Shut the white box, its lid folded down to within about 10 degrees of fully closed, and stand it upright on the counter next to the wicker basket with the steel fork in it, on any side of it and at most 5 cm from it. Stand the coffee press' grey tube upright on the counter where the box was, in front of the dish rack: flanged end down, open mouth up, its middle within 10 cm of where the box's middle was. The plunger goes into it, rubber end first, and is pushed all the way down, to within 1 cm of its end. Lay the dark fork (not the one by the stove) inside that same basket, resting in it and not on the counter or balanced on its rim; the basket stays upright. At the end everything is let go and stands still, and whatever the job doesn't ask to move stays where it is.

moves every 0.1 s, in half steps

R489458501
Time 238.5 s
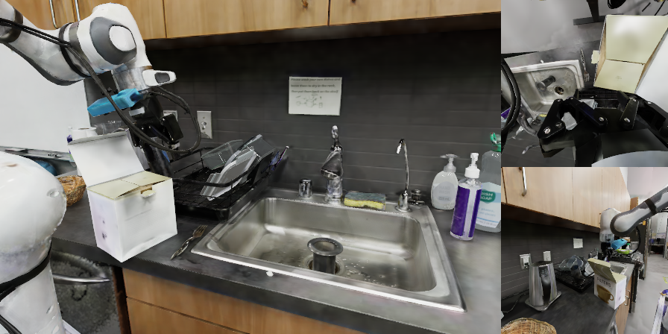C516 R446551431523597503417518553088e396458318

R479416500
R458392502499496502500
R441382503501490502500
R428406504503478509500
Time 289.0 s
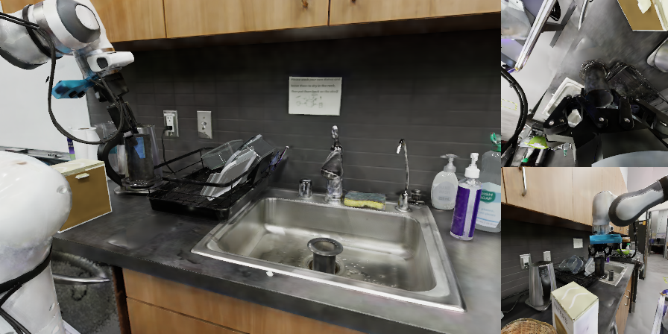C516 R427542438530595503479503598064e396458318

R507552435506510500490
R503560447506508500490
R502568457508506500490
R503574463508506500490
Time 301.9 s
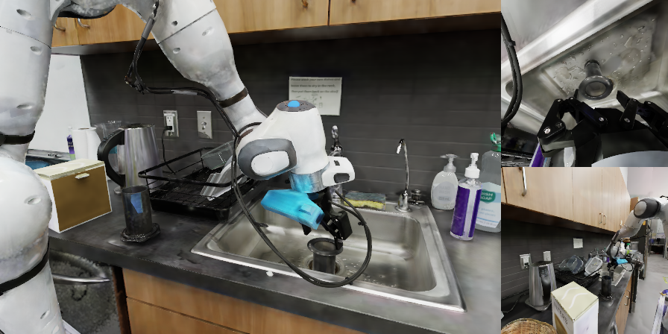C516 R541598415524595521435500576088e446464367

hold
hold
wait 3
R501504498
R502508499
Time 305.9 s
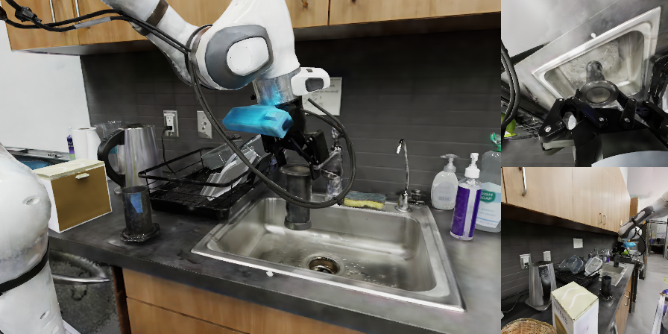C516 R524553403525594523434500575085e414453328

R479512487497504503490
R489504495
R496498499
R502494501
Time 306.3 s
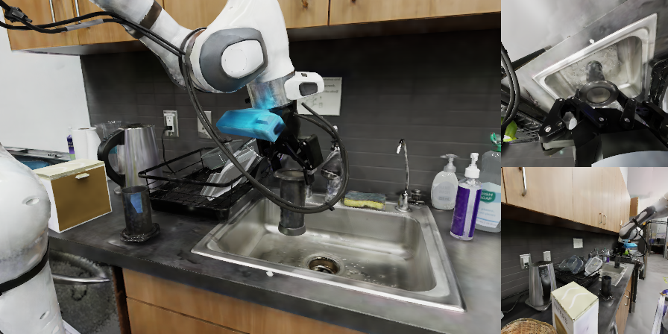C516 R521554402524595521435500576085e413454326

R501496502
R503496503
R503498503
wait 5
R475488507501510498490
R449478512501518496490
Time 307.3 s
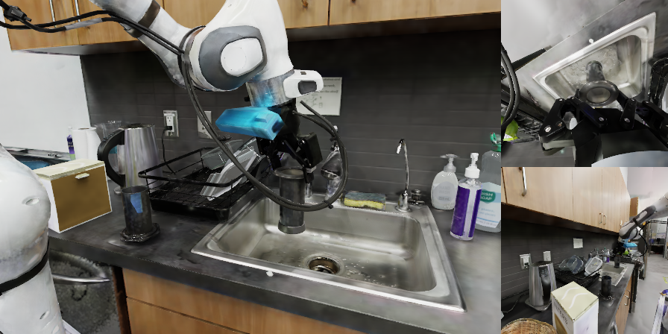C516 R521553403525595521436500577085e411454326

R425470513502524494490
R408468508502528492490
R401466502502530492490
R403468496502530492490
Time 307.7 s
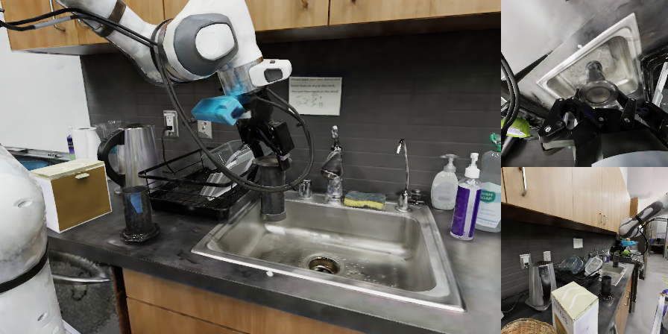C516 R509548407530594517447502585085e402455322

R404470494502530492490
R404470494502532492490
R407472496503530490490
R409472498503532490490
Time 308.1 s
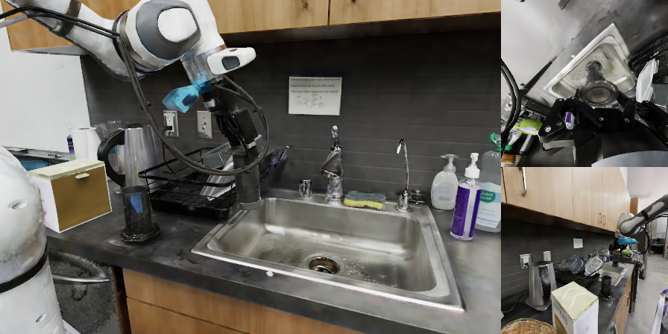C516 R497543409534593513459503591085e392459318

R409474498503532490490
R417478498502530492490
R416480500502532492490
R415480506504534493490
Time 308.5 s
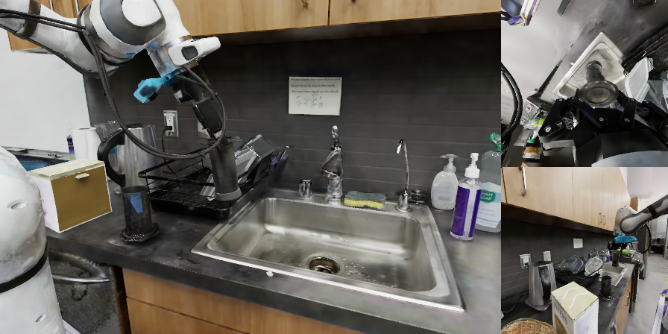C516 R483537411541591506475505597085e381464314

R425486507504530495490
R421486512506530495490
R420486518506530495490
R412482524506530495490
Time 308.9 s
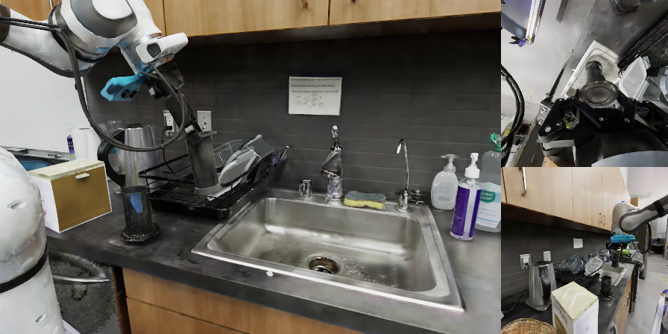C516 R471535412546589500491505599085e375468312

R434486520505522497490
R432488526504522499490
R428492531504526499490
R420494537502528499490
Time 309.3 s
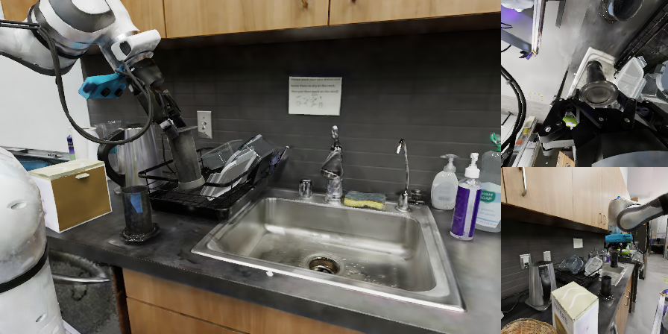C516 R462533415548587496502503600085e371470312

R412496543502530499490
R412498545502532499490
R420500543502532501490
R420504545501526502490
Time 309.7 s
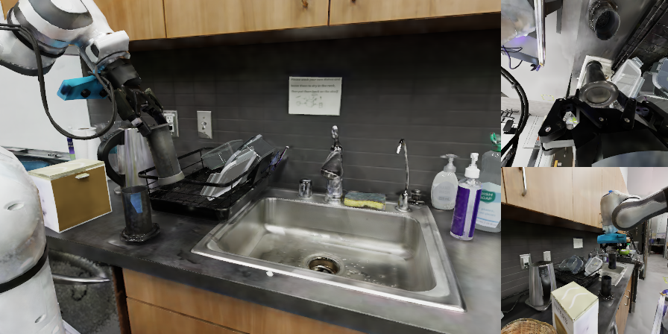C516 R447531420552585489518502598085e368471315

R419508547503522505490
R436510539503516505490
R440514534502510507490
R445516530500506508490
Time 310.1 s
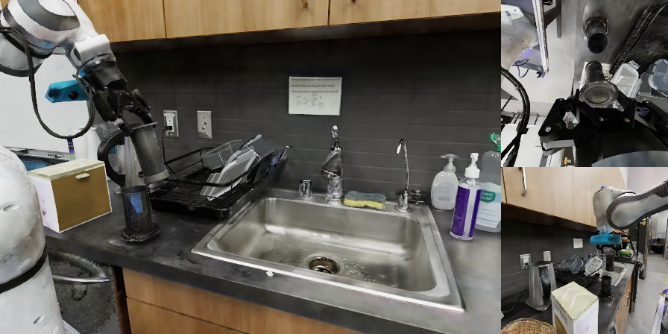C516 R437532424552584486525500597085e367471318

R446516526500504508490
R460514522500502508490
R465512521502502509490
R470512518502502509490
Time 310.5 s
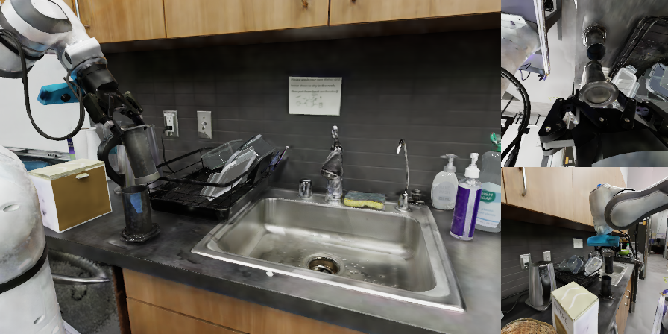C516 R432533426553584485526500597085e367471319

R470512518502500509490
R470512516500500508490
R470512516500500508490
R472512517500502508490
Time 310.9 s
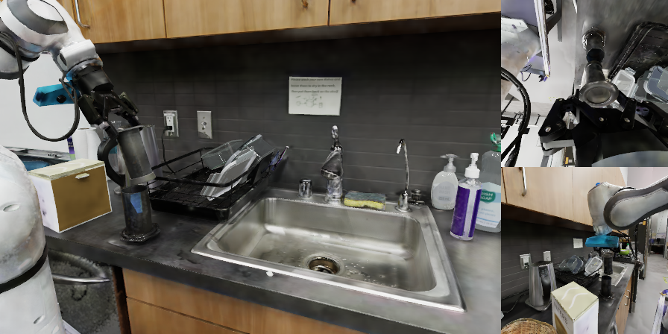C516 R428534427553584485526500597085e367471319

R472512517500502508490
R475512515500500508490
R481510513501500511490
R486510512501500511490
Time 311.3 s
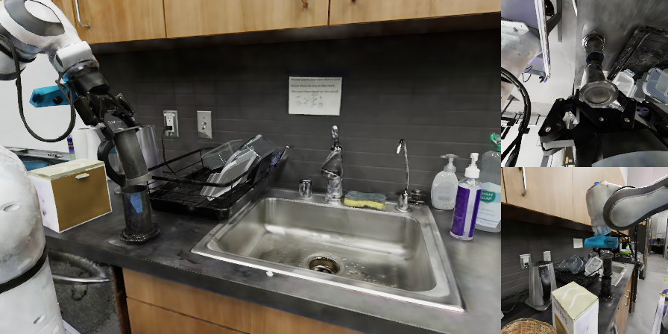C516 R426534428553584485526500597085e367471320

R488508511502502509490
R491508510500502508490
R491508510500500508490
R491508510500500508490
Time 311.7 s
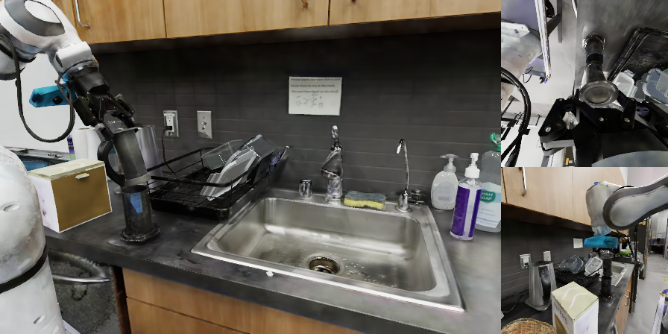C516 R425535428552584485526501596085e367471320

R493506508500500508490
R498504508
R501500504
hold
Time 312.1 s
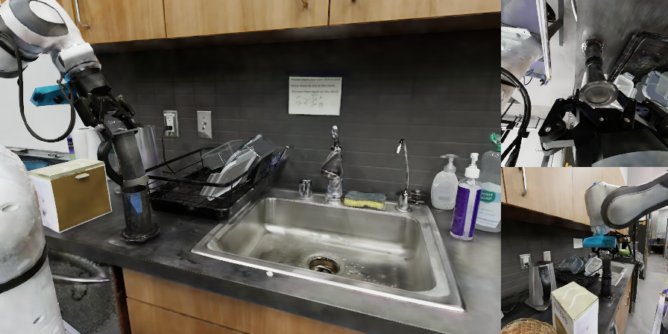C516 R425536429549586485527501596085e368470321

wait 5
R499504498
R499508498
R496514499
R494518498
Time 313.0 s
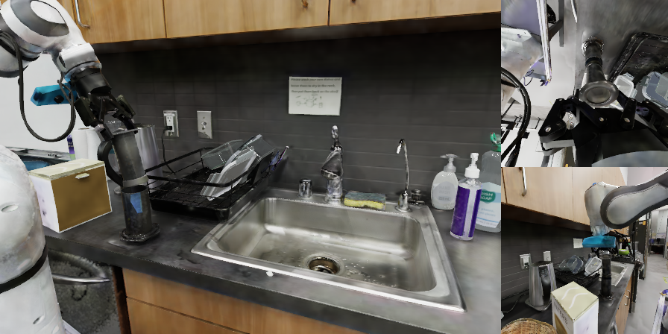C516 R425536429548586485527502596085e368469322

R494520498501498496490
R496520499
R496520499
R498520499
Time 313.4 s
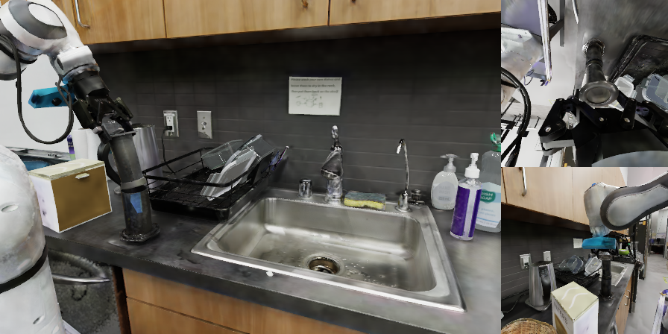C516 R423537429549586485526503597085e368470322

R500516500
R502514501
R504512501
R504512501
R504512501
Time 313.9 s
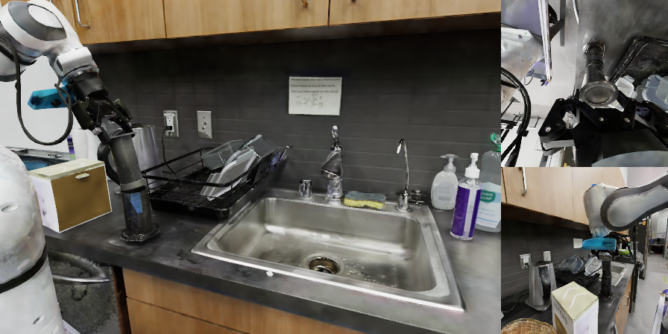C516 R423538429549586484526503597085e367470322

R504510501
R502508501
hold
hold
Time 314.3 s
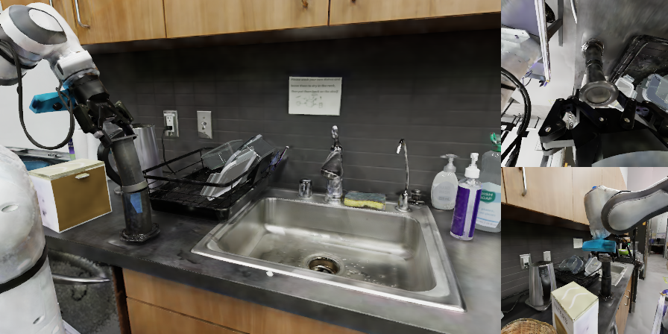C516 R423539429550585486526501596085e367470321

hold
hold
hold
hold
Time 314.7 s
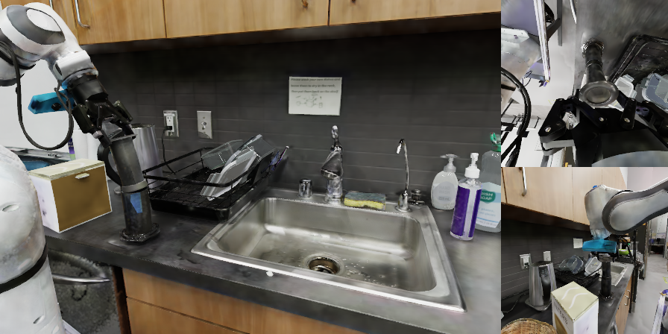C516 R423539429550585486526500596085e367470321

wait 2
R498500501
R497500503
R498502501501500504490
hold
R502502501502500509490
R508502500503500511490
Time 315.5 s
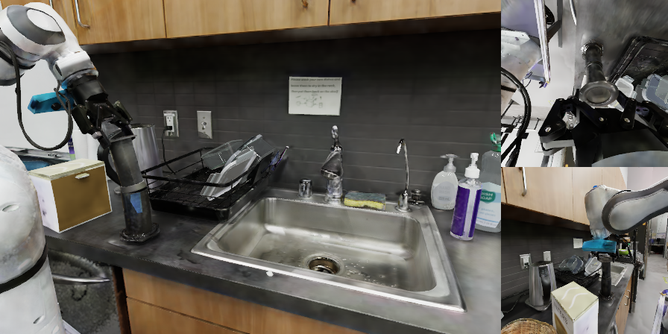C516 R423539429549586486527500596085e367470321

R513502498502500515490
R514502496502498515490
R513504498501496517490
R513506498501494517490
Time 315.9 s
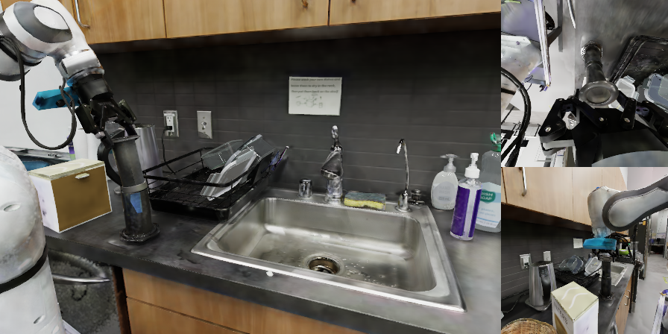C516 R424540429544589487529499596085e368470320

R513508498501494517490
R513510498501494519490
R511510497501494517490
R511512499501492517490
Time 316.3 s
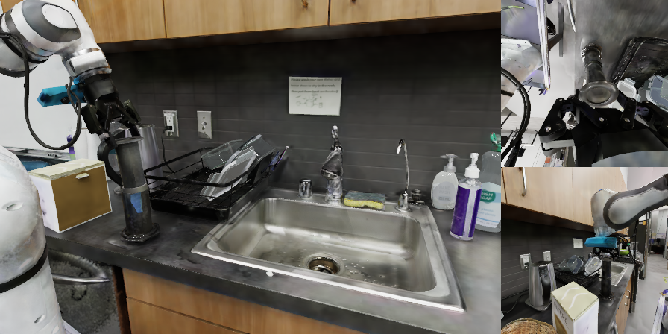C516 R426540428538592489529499596085e369469320

R511514499500492515490
R509514498500492515490
R506516500499494512490
R502518499499494510490
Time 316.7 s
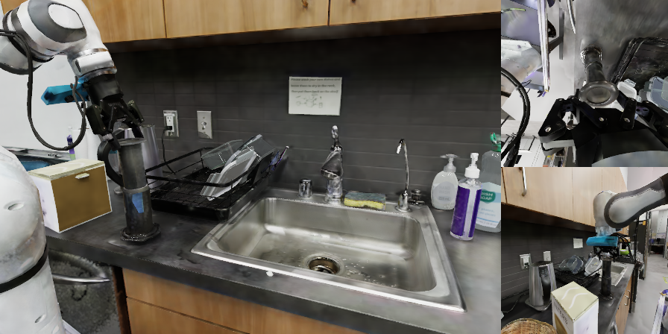C516 R428541428534594491529499596085e371468319

R500518500498494508490
R498518501498494508490
R498518501498494508490
R498518499498494508490
R498518499496494507490
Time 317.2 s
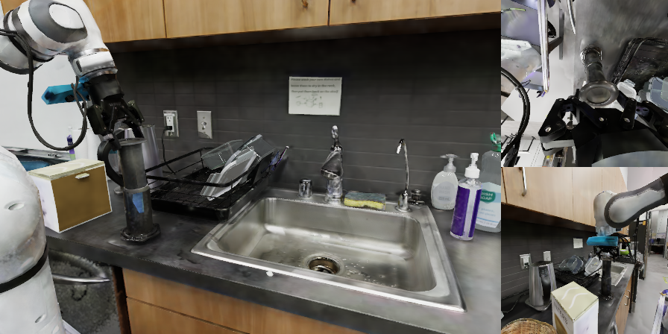C516 R428541428534594491528499596085e371468319

R498518499496496505490
R496518499496498505490
R496518499496498505490
R496518499496498505490
R496518499
R496518499
R496518499
R496518499
R496518499496498505490
R496518499496498507490
R496518499496498507490
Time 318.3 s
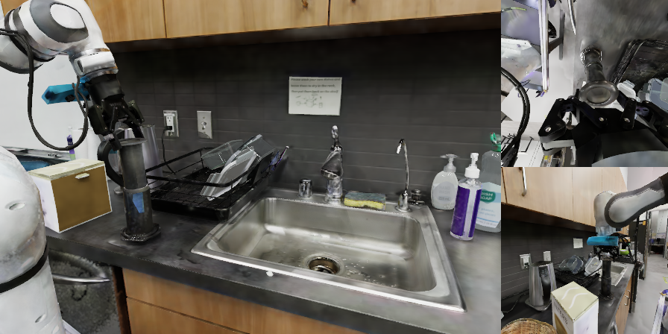C516 R428541428533594492527499596085e371468319

R494518498495498509490
R494520500495498509490
R492522500496500507490
R492524500496500507490
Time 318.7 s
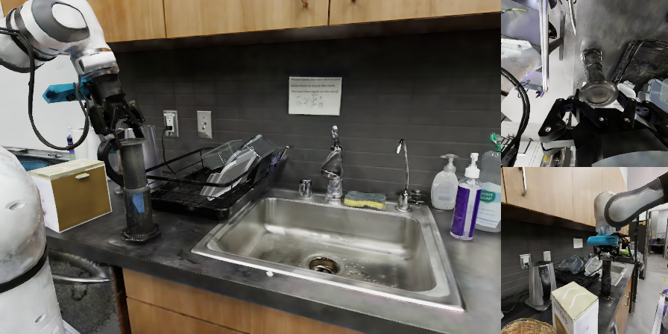C516 R428541428532594492527499596085e372468319

R492528500496500507490
R492528498494500507490
R494528498494500507490
R494528498494500507490
R494528498494500507490
R494528498494500507490
R494528498494500507490
R494526498494500507490
R494526498494500507490
R496522499494500505490
R498510501
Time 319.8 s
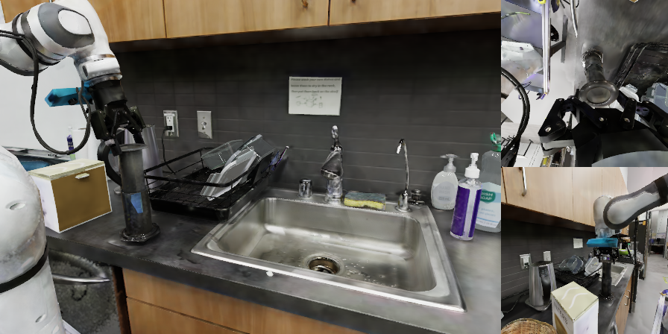C516 R428544428529595490527502596085e373466320

hold
R498494499
R498492499
R499492498
R499492498
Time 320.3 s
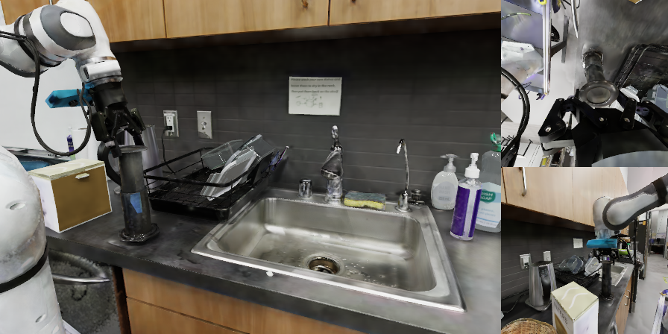C516 R427546428528595490526503596085e374466321

R501492498
R501492498
R502492499
R503492497
R503492497
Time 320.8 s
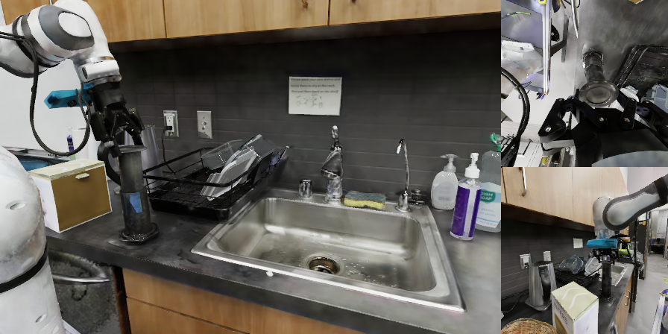C516 R427546428529595489526503597085e374466321

R502492499
R504492499
R504492501
R504494501
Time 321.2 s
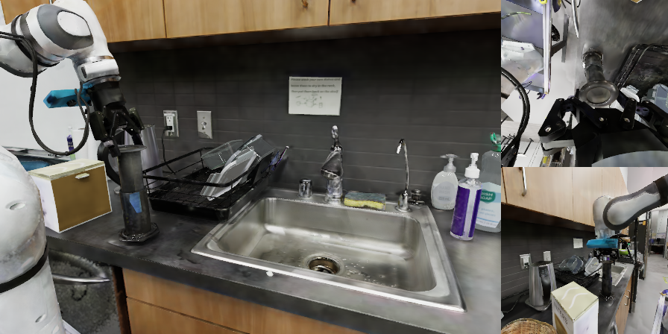C516 R427545428529595489526503596085e373466321

R504496501
R503496503
hold
hold
